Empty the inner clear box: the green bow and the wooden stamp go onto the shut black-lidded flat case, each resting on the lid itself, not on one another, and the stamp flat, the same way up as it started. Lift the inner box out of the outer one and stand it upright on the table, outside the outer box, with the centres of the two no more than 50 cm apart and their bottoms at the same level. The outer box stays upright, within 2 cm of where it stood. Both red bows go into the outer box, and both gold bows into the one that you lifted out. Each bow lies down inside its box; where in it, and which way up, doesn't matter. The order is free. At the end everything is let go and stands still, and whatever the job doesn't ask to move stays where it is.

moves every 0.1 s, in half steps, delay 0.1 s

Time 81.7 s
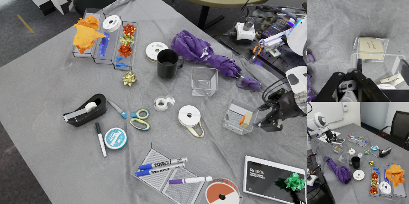C563 R586673323470595512456498410063e631522386

R487518505508504501500
R490512503506504501500
R492506501506502501500
R492502501506502501500
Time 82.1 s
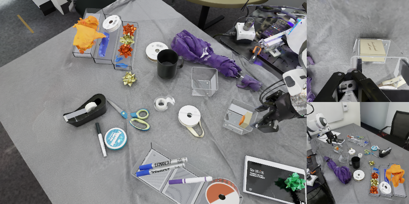C563 R586675324470595513454498411063e629523385

R494500503506502503500
R494500503506502503500
R496502502
hold
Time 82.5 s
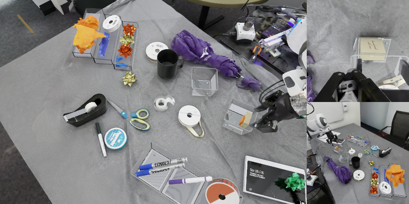C563 R585675324469594515454499411063e629524385

hold
hold
hold
hold
